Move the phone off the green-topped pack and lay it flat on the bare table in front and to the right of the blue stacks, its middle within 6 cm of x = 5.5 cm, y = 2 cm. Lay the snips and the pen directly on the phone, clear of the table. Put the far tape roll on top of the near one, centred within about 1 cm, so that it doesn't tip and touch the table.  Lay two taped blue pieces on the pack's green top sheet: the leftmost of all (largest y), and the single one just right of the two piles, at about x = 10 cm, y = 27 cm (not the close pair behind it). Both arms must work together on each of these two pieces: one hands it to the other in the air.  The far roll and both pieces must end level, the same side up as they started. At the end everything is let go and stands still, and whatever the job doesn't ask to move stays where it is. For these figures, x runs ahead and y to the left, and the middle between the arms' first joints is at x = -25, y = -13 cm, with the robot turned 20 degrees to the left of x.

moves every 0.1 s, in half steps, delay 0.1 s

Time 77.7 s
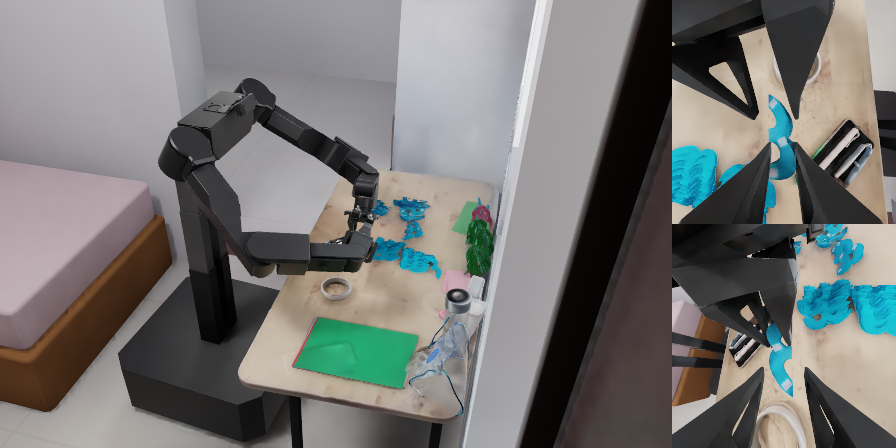C534 R518779623499568574592529474046e452733562 L518780630485586452404498528026e507743728

R494510522
R495504516
R495498511503498499495
R496496507501500498495
R496498507501500498490
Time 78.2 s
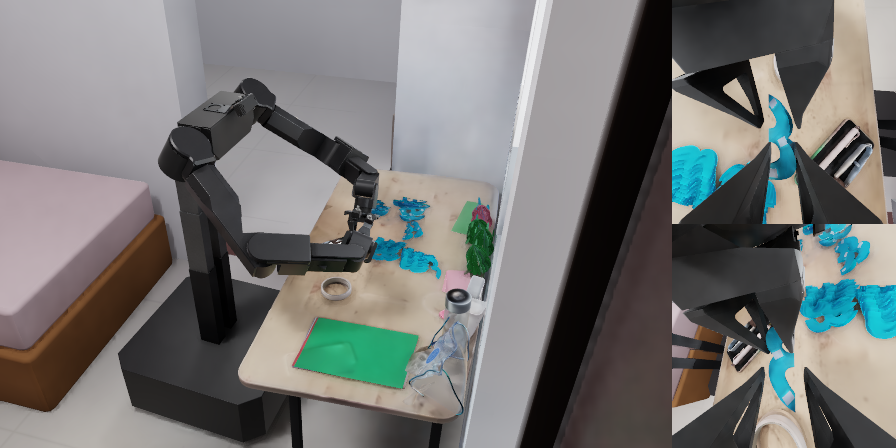C534 R518781625499568574592530473041e452734563 L518780631485586452404498528026e507743728

R494498506502498497490
R495500504503498499490
R496500502502500501490
R499498502500500500490
R497500501500500500490
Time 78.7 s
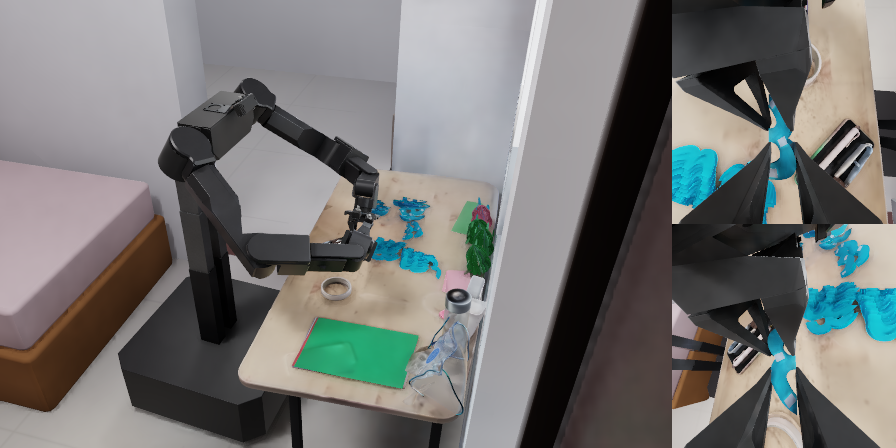C534 R517780626500567574592529474022e452735563 L518780631485586452404498528026e507743728

R497500501501500498490
R497500501501498498495
R498500499500500500495
R498500499500500500495
R500500500500500500505
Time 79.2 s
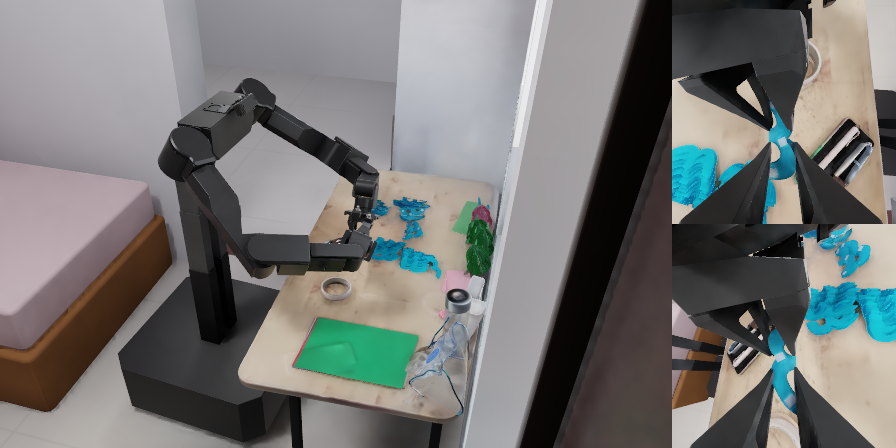C534 R517781626500567574592529474022e451735563 L518781631484587452404498528026e507743728

hold
hold
L498500499500500500519
L498500499500500500519
L500500500500500500513
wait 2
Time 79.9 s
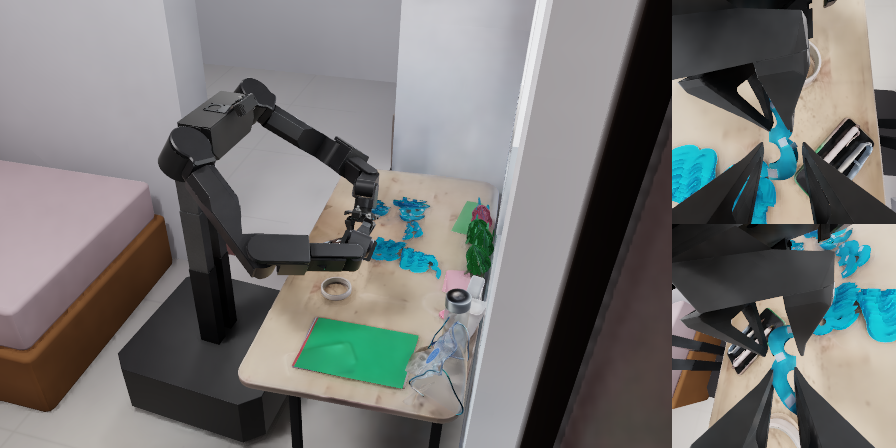C534 R517780626500567574592529474022e451735563 L518781631484587452404498528043e507743729

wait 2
R493500472 L506484518
R488500448 L511468532
R488504424499516502500 L525468558501492498500
R489510415499530502500 L537468565498482496500
R483508436500524500500 L532474555498484496500e500472561
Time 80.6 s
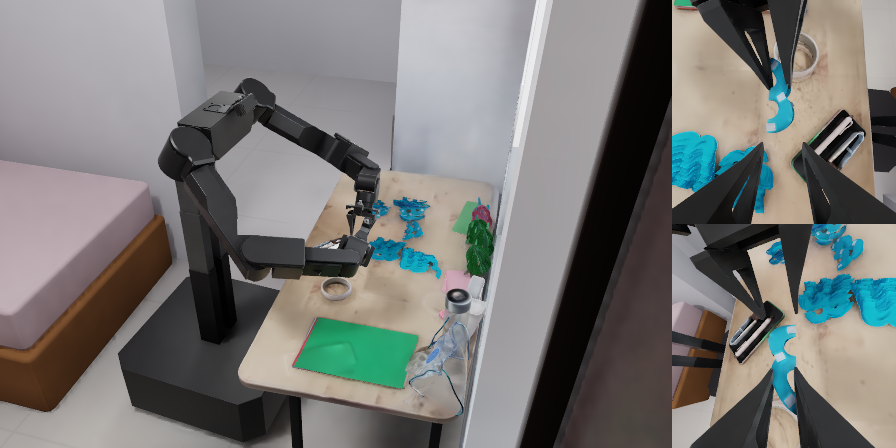C534 R515781615506567574590529467022e445734558 L522777640487587452402497522043e507741736

R480506448500522500500 L526488553498482499500e495478558
R489502453501524498500 L526500561501478498500
R487500449500522496500 L527498559499478497500
R484508438498526499500 L527504563500476500505
R482504442500528500500 L525510562500474500505
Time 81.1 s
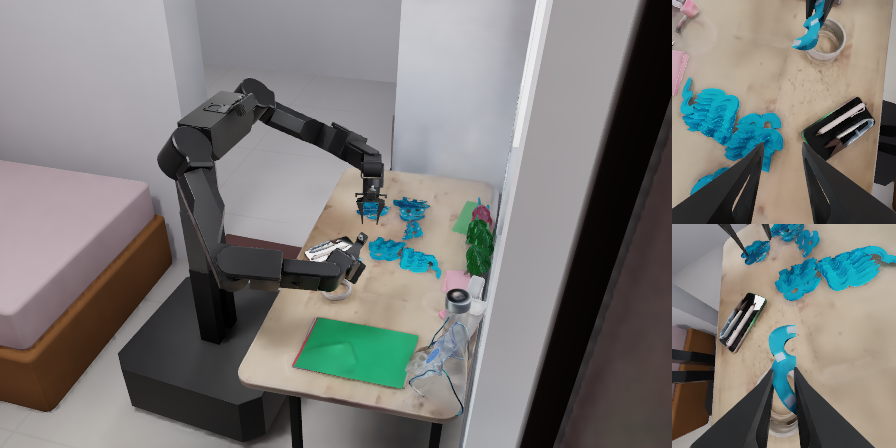C534 R512783603520566572581530450022e433735550 L529775652496587450400498504044e504737749

R482504449501524498500 L524506560500476500500
R482506445501526498500 L527506563500476500500
R486506442500528500500 L529504563498476499500
R481504446498524499500 L525506562500478500500
R484504443498524499500e446506488 L527508563502476501500
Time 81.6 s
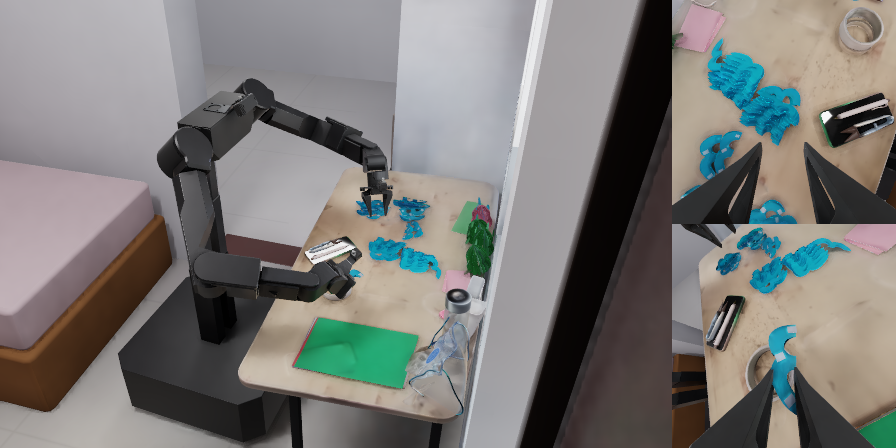C534 R509784589537566566567530432022e419736545 L537777666507586450402498482047e499737760

R484504443501526498500e445506490 L528506562500474500500
R486504447501526498500 L526506561500476500500
R482506442497526501500 L526506565501476498500
R486502439498528499500 L530506566500472500500
R485504448498524499500 L525506562502476501500
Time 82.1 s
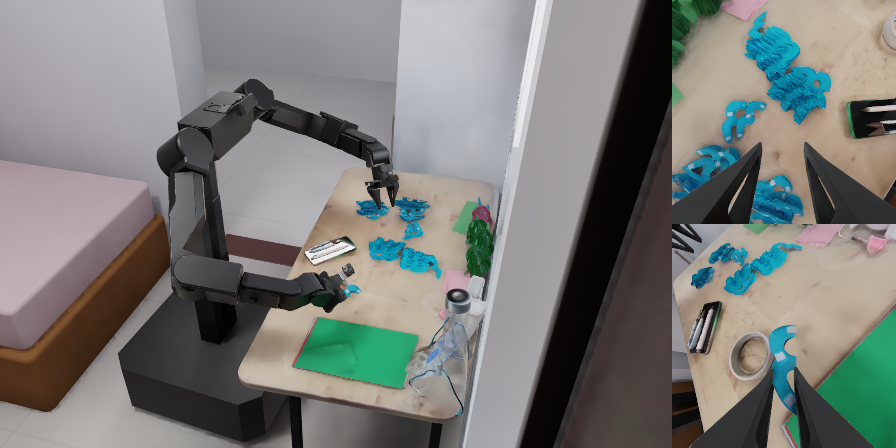C534 R506786573553565554547531417022e407736542 L546778682519586453409498458047e493735770

R483506447500524500500 L527506563502476501500
R485504444501526498500 L533508565500472500500
R484504446498524499500 L528510564500474500500
R484504450500522500500 L529512567502474501505
R488500455501522498500 L533512572501472503505
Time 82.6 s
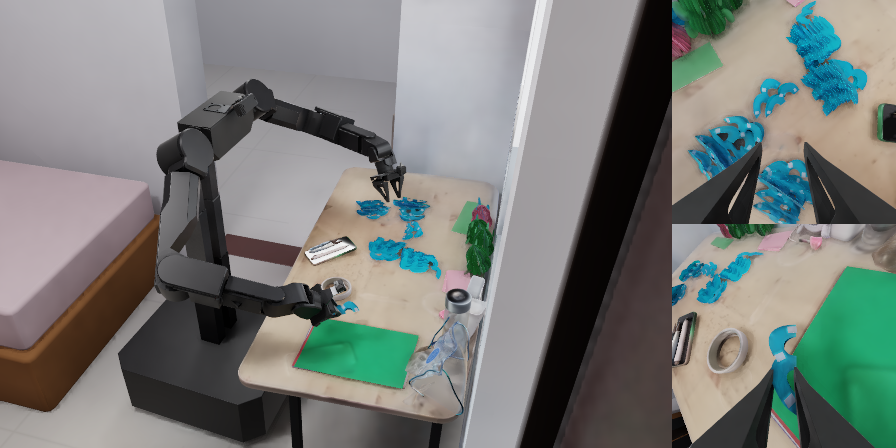C534 R502788560564565541528530409021e398734541 L553778696530586458420498440049e489733776

R490502459501520498500 L532510569501474503500e480504518
R489508468500518500500 L535512573502472501500e479506515
R494514475500518500500 L536512571502470501500
R493514484500516500500 L531514568503472502500
R495518492500514500500 L532510574502472501500
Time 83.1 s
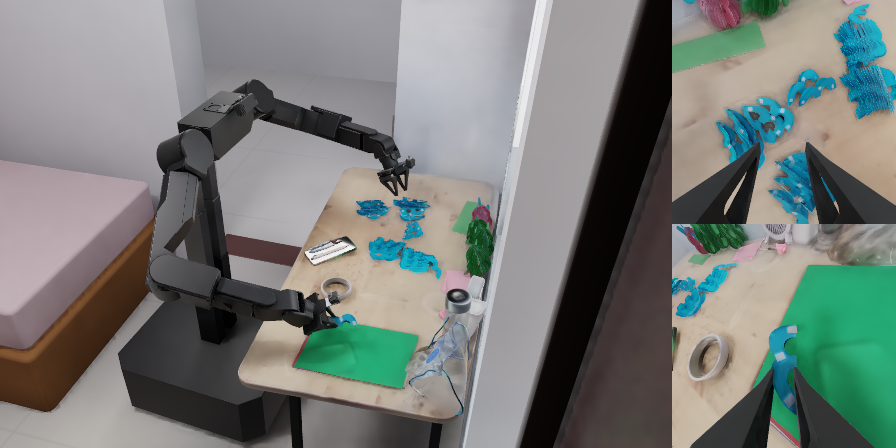C534 R501792552570565530511531406021e394735541 L562780710537586466436497423051e485733779

R497520498501512498500e489522510 L534512575502470501500
R499522502501510498500e493524512 L532512574502472501500
R503522507501508498500 L527516563502474501500
R508518514 L522522556501476503500
R505514510 L517524545501480503500
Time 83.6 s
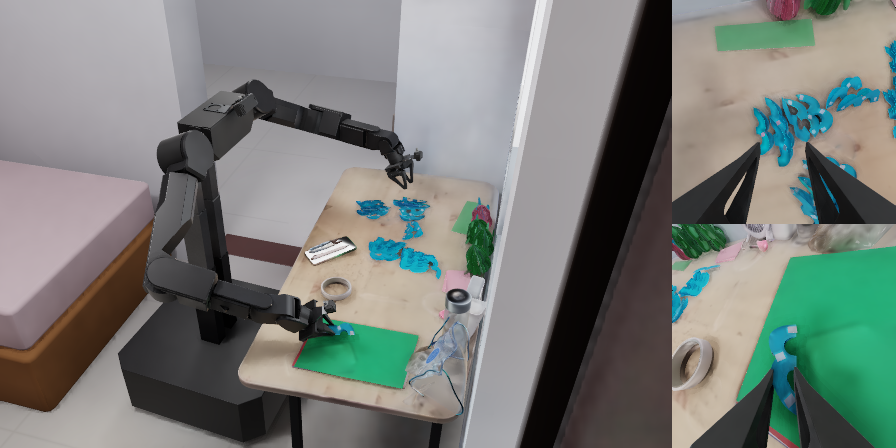C534 R500796550572565523504530405021e392737542 L569781723544586474452497412051e484733781

R506514506503502499500 L514522539502482501500
R502514504 L507516523501488503500
R501514503 L500520512501492503505
R501514498 L500522504499492502505
R501514498 L498526503499492502500
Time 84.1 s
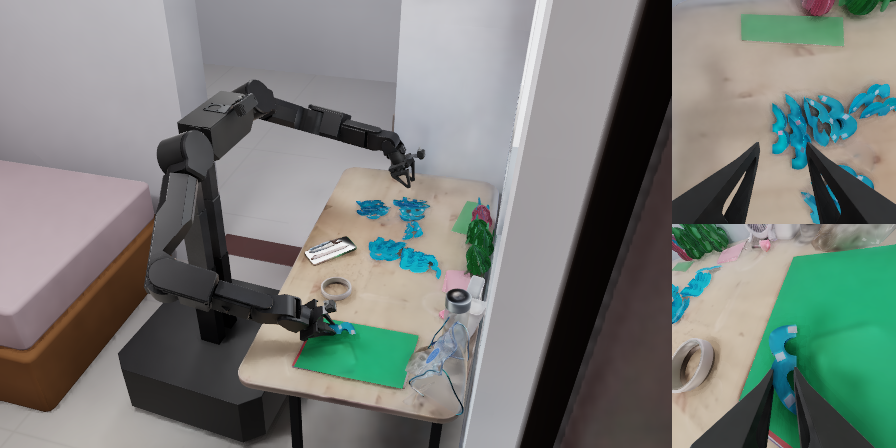C534 R500797552573564524504531405021e393739542 L572784729547586479463498407055e484734781

R501516498 L498528503499492502500
R501516498 L499526506501492503500
R501518498 L499526506501492503500
R501516498 L498522503499494502500
R500512500 L496518502
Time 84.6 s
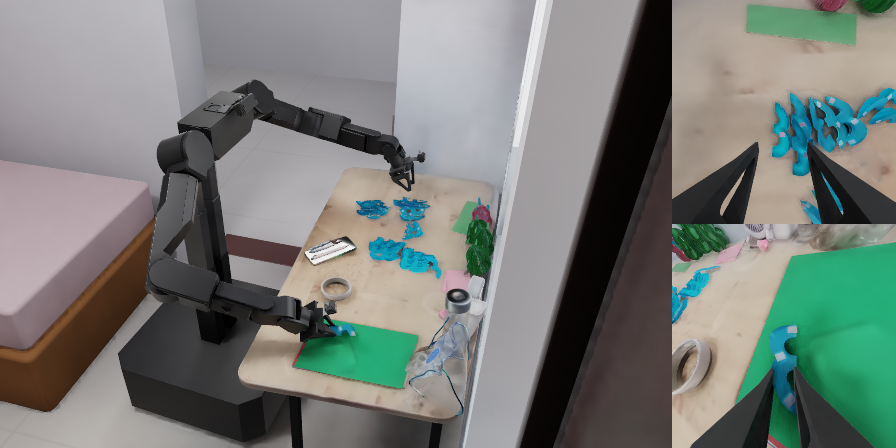C534 R500798551573564524504531405021e393739543 L572788730548586482469497405055e483736780

R500512500 L496512502
R500510500499502502520 L498508503
R500510500499502502520 L497508501
R501508503500500500514 L497508501e496514495
R502506501 L497508501
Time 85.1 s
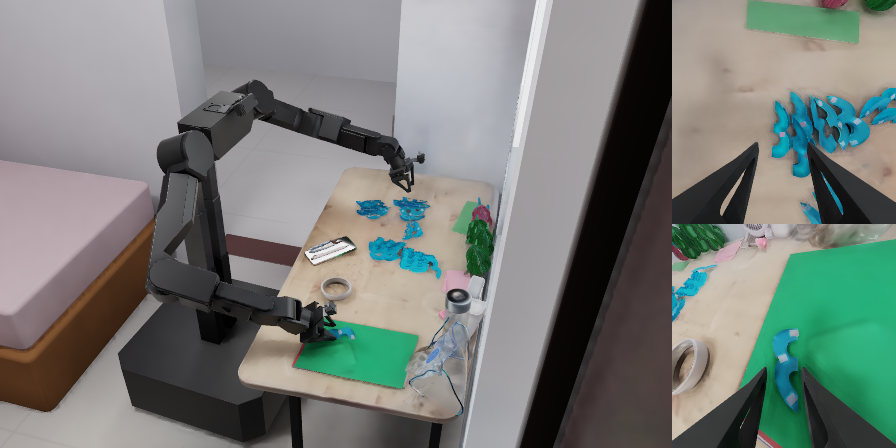C534 R501798551573564523503531405040e393739543 L572788730548586482469498405055e483736779

R499504497 L498506499
R499504497
hold
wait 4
R497496498 L501512503500500500495
R495490497 L504526505500500500495
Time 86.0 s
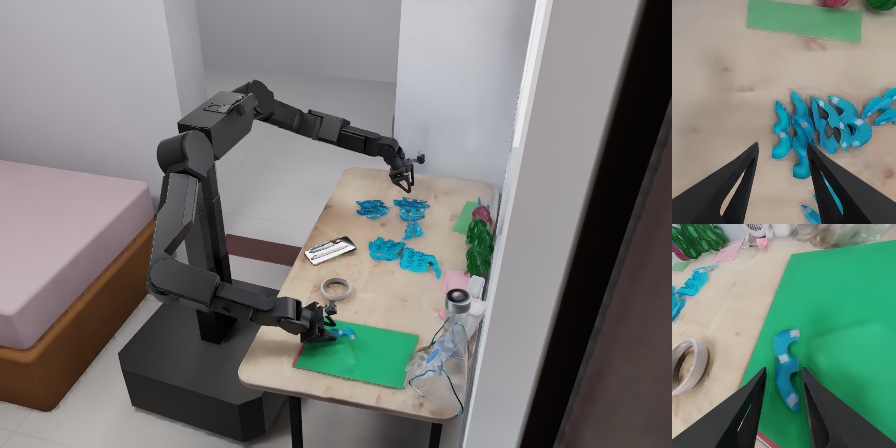C534 R501798551573564523504531405041e393739543 L572789730548586482469497405054e483738779

R490478496 L502536504499500502492
R486470496 L500540500501500503492
R482460496 L497536501502500501492
R487448494 L497534498502500501495
R491444499 L494530499
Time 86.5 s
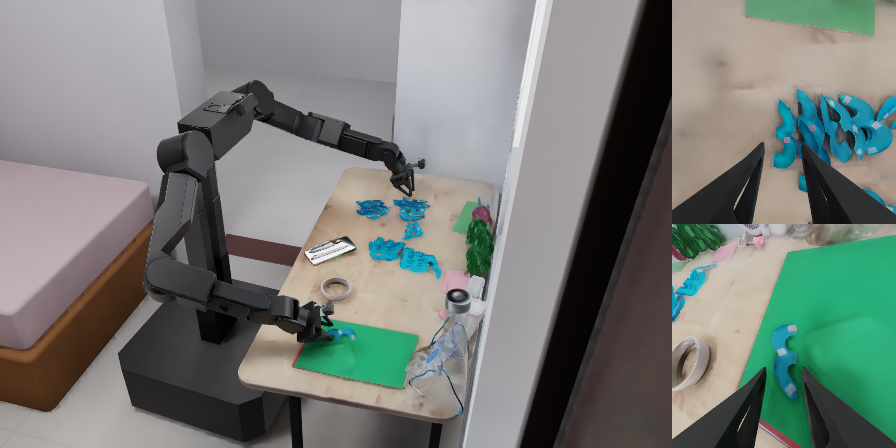C534 R498796550572565522501531405041e391738542 L573796731548586482470496405040e483740777

R492448502 L496526495
R489456503 L497516498
R490460501 L495512497
R494466501 L496506495
R498474503 L496506495
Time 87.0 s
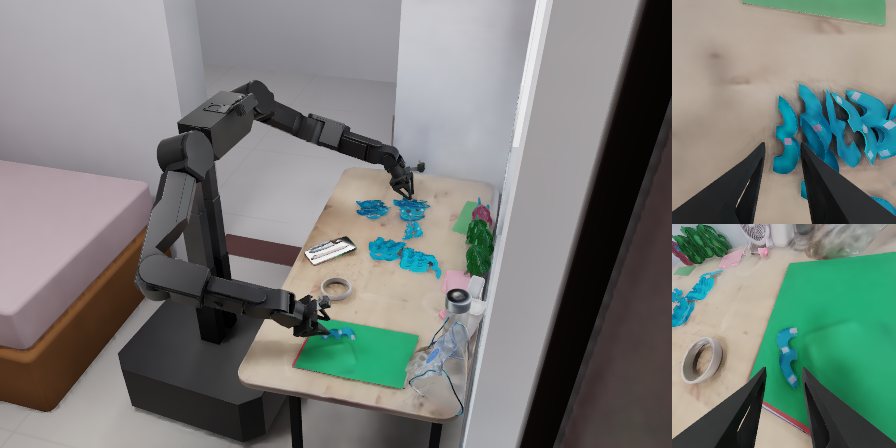C534 R496790549573565522502531405041e388734541 L573799731548586482470496405040e483741777

R500478504 L498508499
R500478504 L501510503
R500478504 L502510508
R499484502 L503510511
R500490500 L504508509
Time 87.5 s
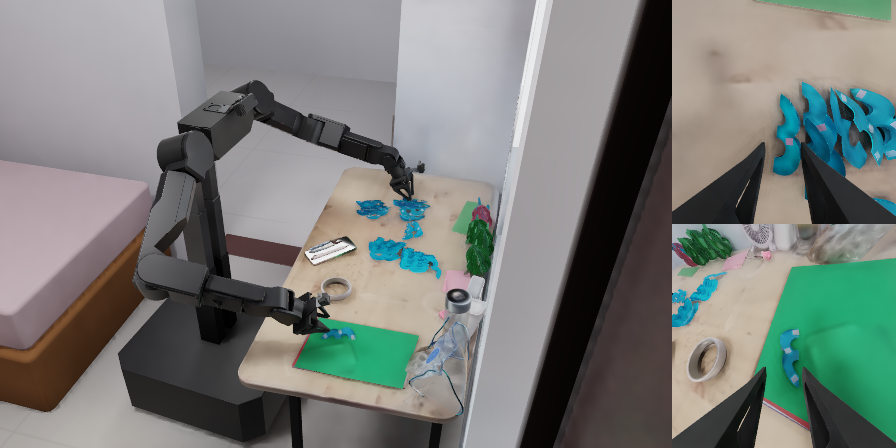C534 R496788550573564523503531405041e387733540 L573800732547586482470496405040e483741777

R502496501 L504506509
R502496501 L502502504
hold
hold
hold
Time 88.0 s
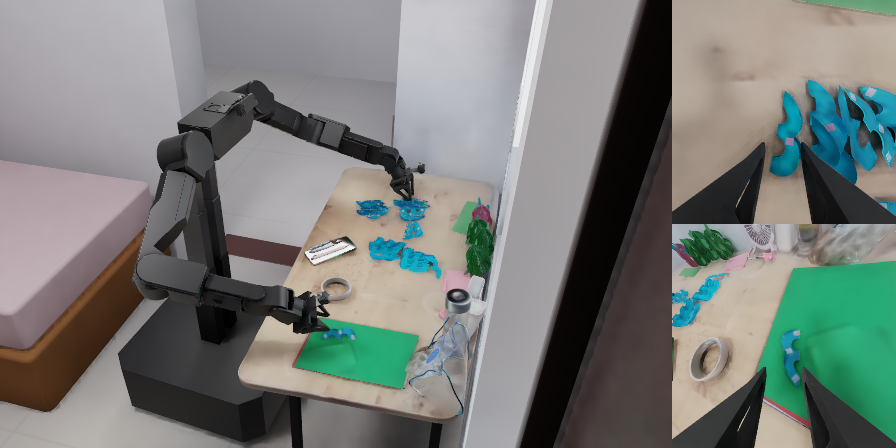C534 R496788550573564523503531405041e387733540 L573801734547586482470497405040e483741777

L502498497
L500498496
L500498496
L500498496
L500496496
L501496494
L500498496
hold
L502500492500514500500
L505498489498528499500
L507500504500516500500
L508502517
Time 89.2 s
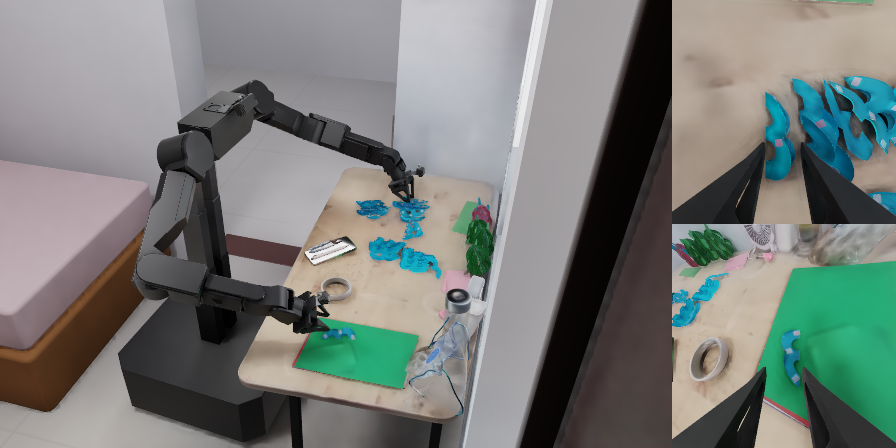C534 R496788550573564523503531405041e387733540 L572802730544586475457496410040e484740776

L507504516
L506506518
L504508517
L504508517
L504508517
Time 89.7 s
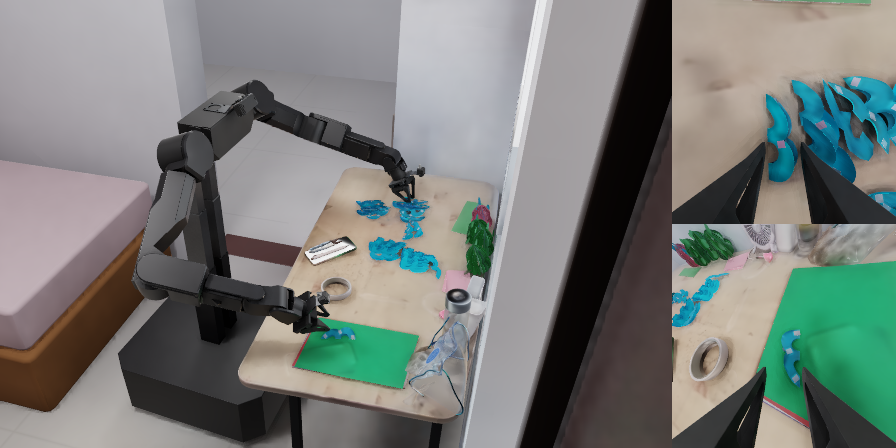C534 R496788550573564523503531405041e387733540 L573802730544586474456496410039e484740776

L504508517
L504508517503496502495
L502508515503496502495
L501508514502496501492
L500508512502498501494
L499508509
L499506506
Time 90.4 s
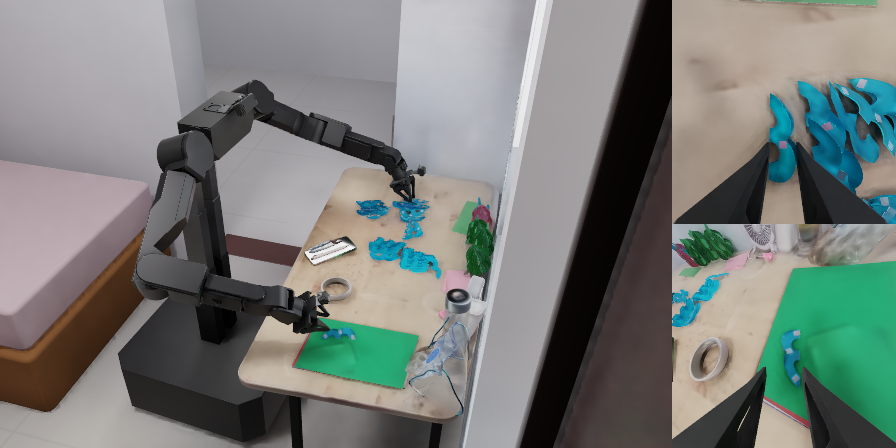C534 R496788550573564523503531405041e387733540 L574802731545586475458496409029e484740776

L499508506
L499508506
L499496506
L499484506
L500484504502500501495
L501486503501500498495
L503488502499500497492
L503488499499502497492
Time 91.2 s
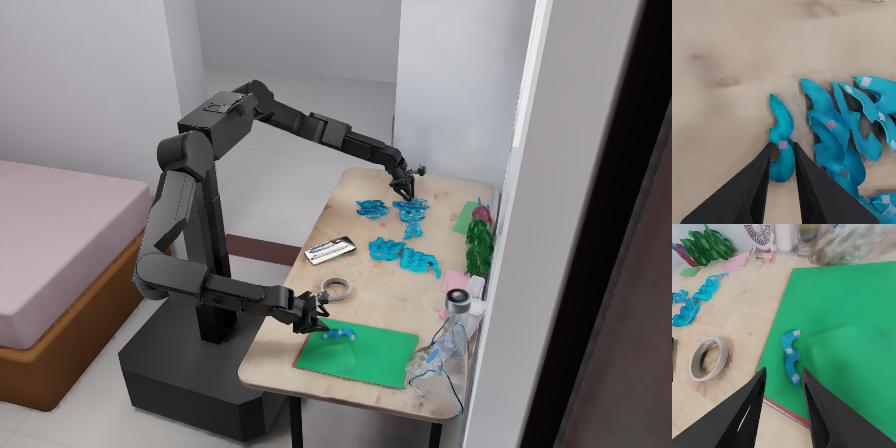C534 R496788550573564523503531405041e387733540 L573802732544587477459496409025e484739776

L500488500499502497495
L502488501499500497495
L500490500498500499506
L502494497
L501496498
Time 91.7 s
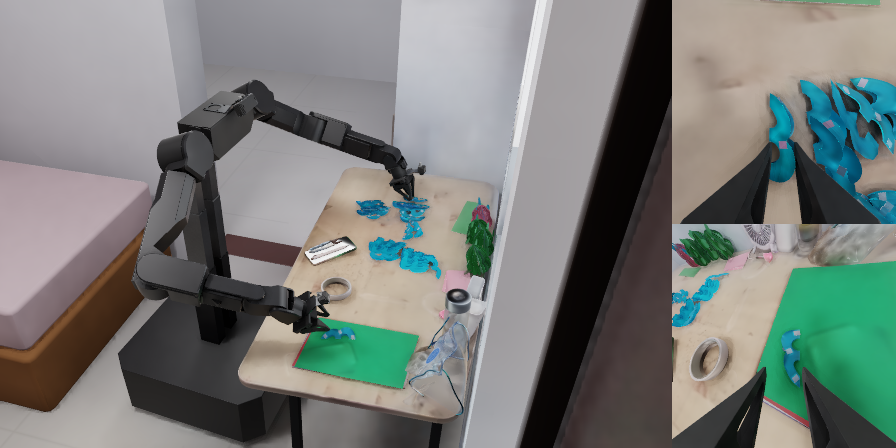C534 R496788550573564523503531405041e387733540 L573801732544587476459496409025e484739777

hold
L500474500
L502452501
L499430490499506497500
L496422476500510496500
L499436471499508494500
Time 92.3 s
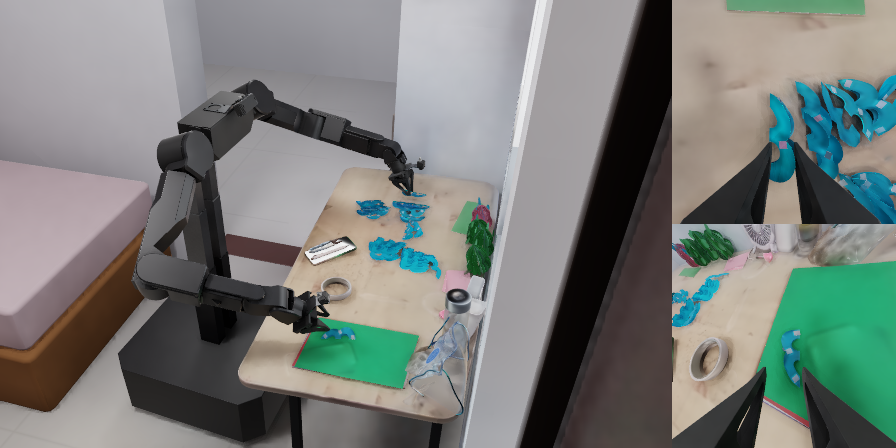C534 R496788550573564523503531405041e387733540 L572794732542587476457497410025e483736779

R504496512502494501500 L491454454498518496500
R508492526502486501500 L477470441498530499500
R512492522500490500500 L483474452498524496500
R518492532498484499500 L478480451499522497500
R519494556500474500500 L472484443501528498500
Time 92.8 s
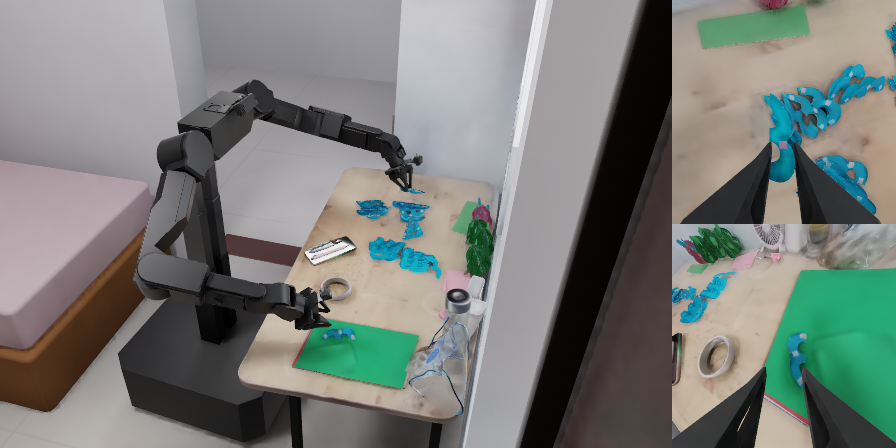C534 R497785553570565529511530405041e389732540 L567785721539586468441497419025e484734780

R523494550502480501500 L477486446501524498500
R524494545502482501500 L477486441498522499500
R521494550502476501500 L471490433498526499500
R523494550501478498500 L469492425498526499500e510522476
R525498544500480500500 L467492421498526499500e512526472
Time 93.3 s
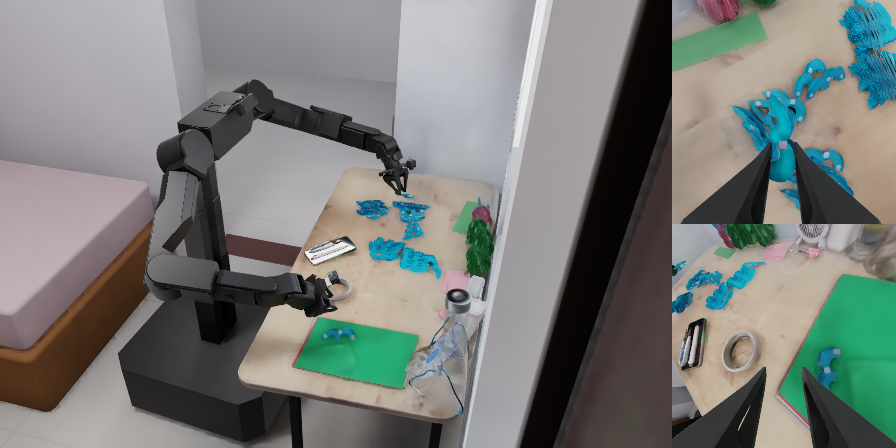C534 R501781565564564542529531409041e394733540 L560783710532587462427498432025e485734779

R519500542501478503500 L466492418496526500500
R525496544501480503500 L466494422498526499500
R520500529502488501500 L480496448498516499500
R519500530502486501500 L476496443498518499500
R517502537501482503500 L471496437500522500500
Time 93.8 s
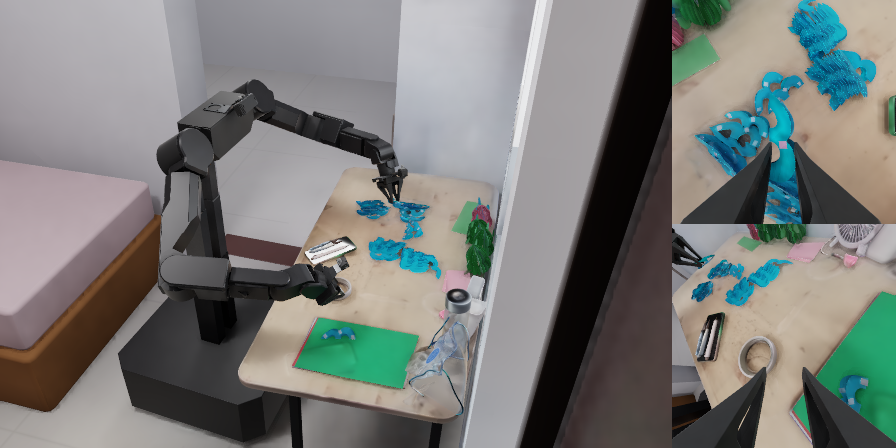C534 R504778574556565552544530415041e402735541 L553782695525587457415497447025e488738774

R526494546502480501500 L464494417498528499500
R520498533502488501500 L478494437497518498500
R517500529502488501505 L478496444498516499500
R516500536501482503505e540514515 L471496440500522500500
R527494547502478501500e554516519 L465494420498528499500
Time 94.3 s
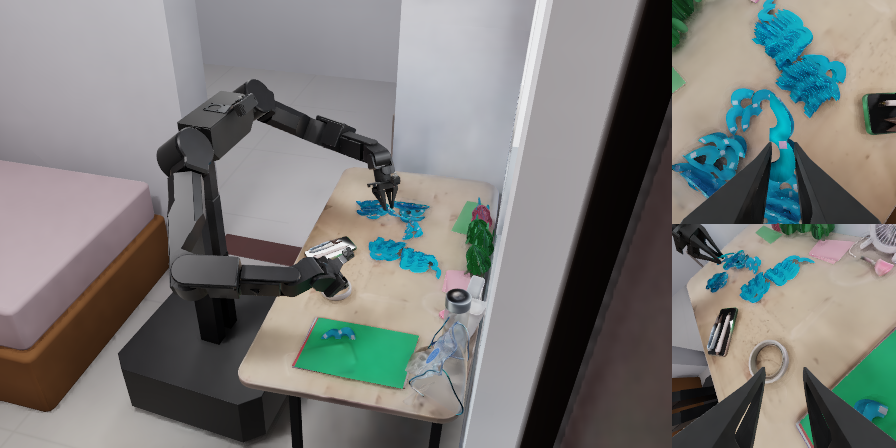C534 R506776583545566560557530424045e409736543 L545782682516587453407497463025e491740768

R525496536504486500500 L477494439497518498500
R524494526502488501500 L477496446498516499500
R518498532500484504500 L472496443501522498500
R524494548501480503500 L466494422498526499500
R521496539502486501500 L478494440498518499500
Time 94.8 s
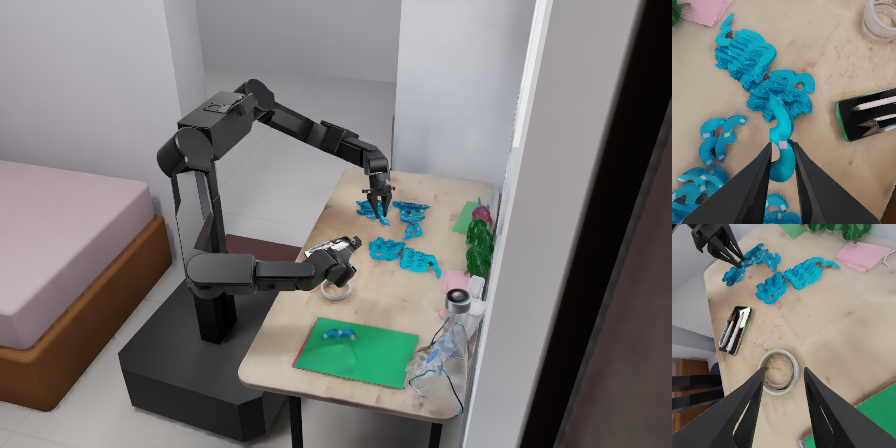C534 R510773591536565567568531433045e418737545 L539782669508586451402497479025e495742761

R518500532502486501500 L480498448500516500500
R517500534501482503500 L476500443500520500500
R527494547501478503500 L467498423500524500500
R522496537500486500500 L479500447500516500500
R520498533499488502500 L483500452500516500500
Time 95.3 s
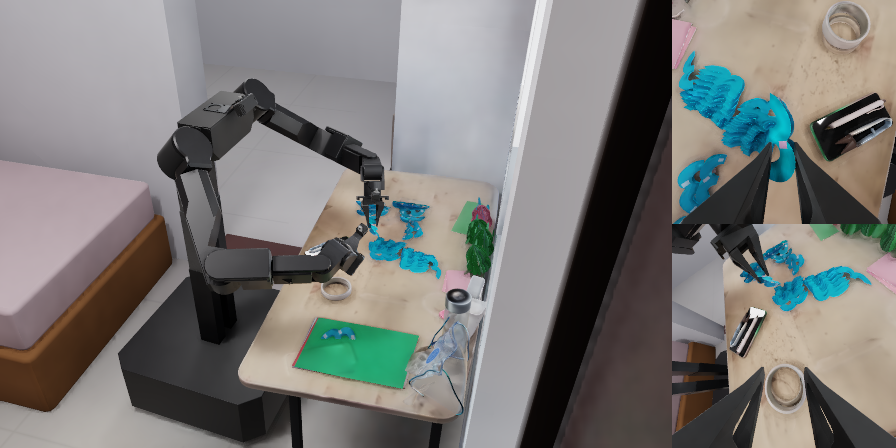C534 R513769600525564572578531445045e428736548 L530781655499586449400497497025e500744751

R515500533500482504500 L482504449503518499500
R524494548501478503500 L472500427500522500500
R525496536500486500500 L478498444500516500500
R514506530501488503500 L486502458500512500500
R509516524500486504500 L490504463503512499500
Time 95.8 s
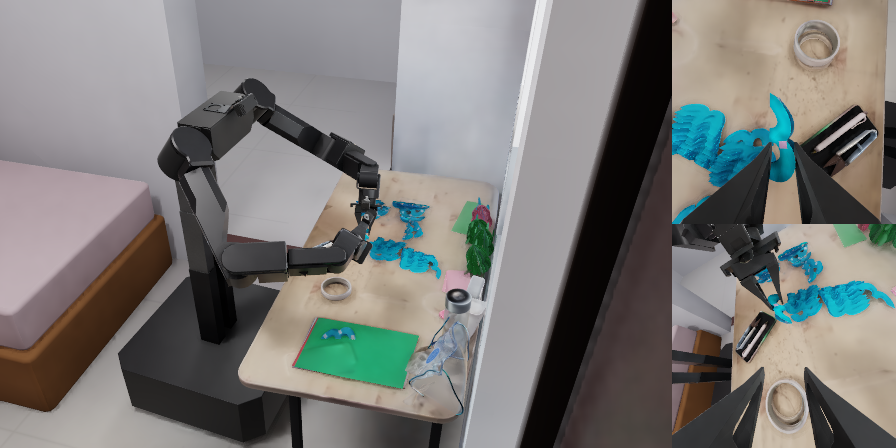C534 R516767608514565575585531458045e438734553 L524781643491586450401498513025e503745740

R513514532499486502500 L486502454503514499500e520486456
R514508534501488503500 L484498453500514500500e521484459
R511508523501490503500e534480514 L493500470500510500500
R511514516499492502505e531478510 L496502476502506501500
R507516511496494502505 L493502477502506501500
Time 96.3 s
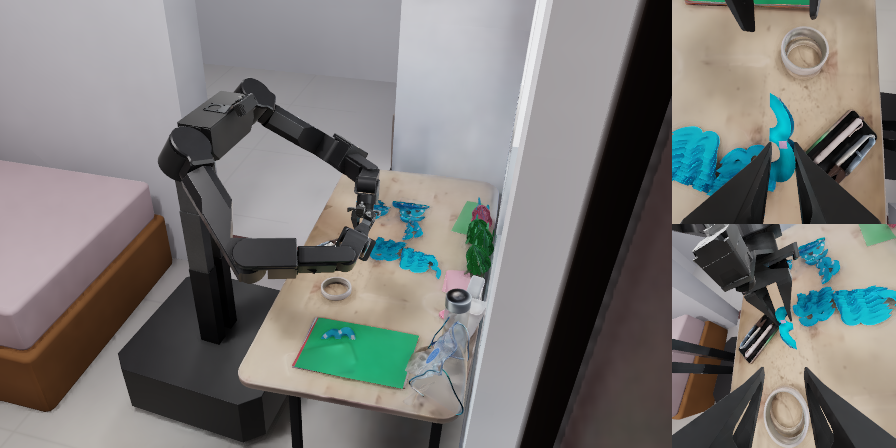C534 R517769614506565576589531467047e444733556 L520781636487586452403498523025e506743734

R506516518498494503500 L494498475
R503516518498494503500 L495498478500504500500
R506514518501494503500 L495498481500506500500
R507512516499494502500 L496498479500506500500
R509512512e521488511 L499498483
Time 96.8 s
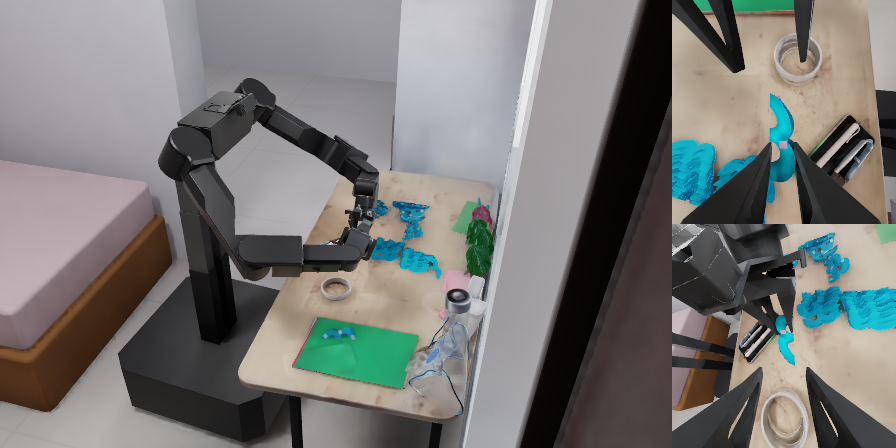C534 R517771616502565576591531471049e447732558 L518781633485586452404498527025e507743731

R505508510e516486508 L500500488e510486487
R504508500 L502500492e510486492
R504508498 L507500497
R504508498 L508500498
R503508499 L507502500
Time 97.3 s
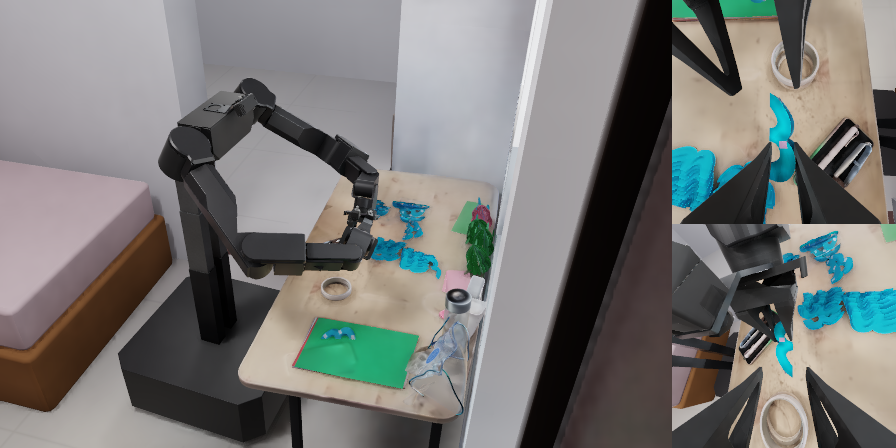C534 R517771617501565576591532472049e449730559 L517781631484586452404498529025e508741729

R503506502 L506500499
R503502502
R502500504
R501498503
R501500503
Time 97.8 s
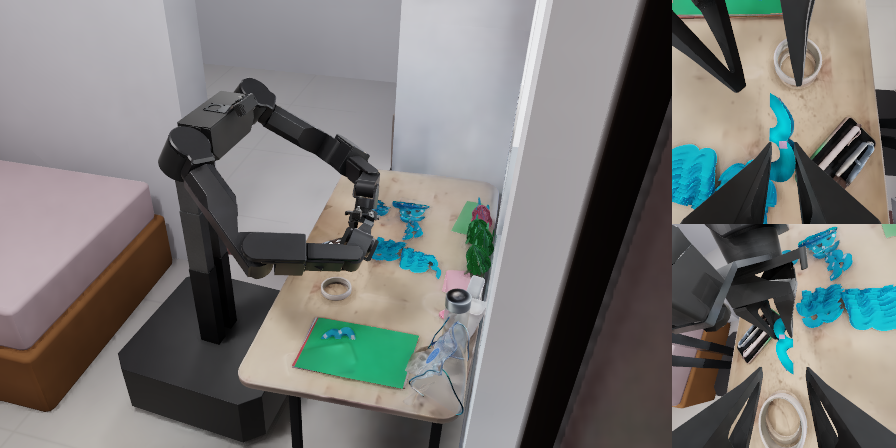C534 R518772617500566576591532472049e449730559 L518781631484586452404498528025e508741729

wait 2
R499516513
R498528522501500498500
R497520524
R494522522
R498520518
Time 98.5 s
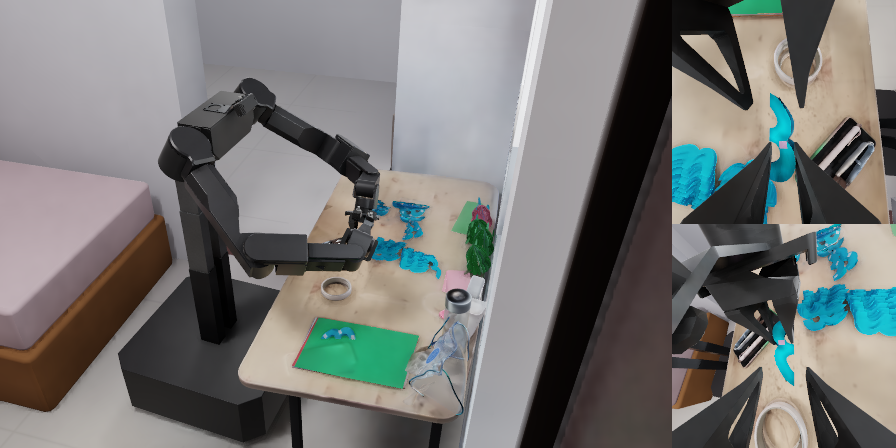C534 R518776621501566575591530473049e450733561 L518781631484587452404498528025e508741729

R498516522
R498512518
R497510512
R499510509
R497512512
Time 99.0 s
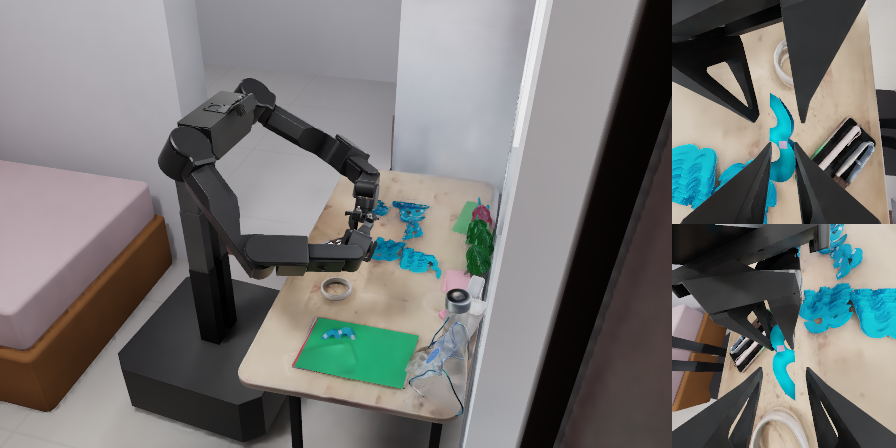C534 R518779624501566575591530473049e450735563 L518781631484587452404498528025e508741729

R498514515
R498512515
R498510511
R499506506502500501495
R499502502502500501495
